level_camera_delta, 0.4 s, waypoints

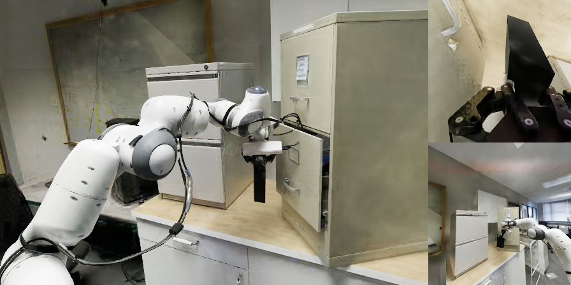R 159 374 1093, 6 91 41, -99 0 13, 37. Camera 634, -1 23 97, 100 6 0

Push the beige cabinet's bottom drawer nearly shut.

R475556567504549498464
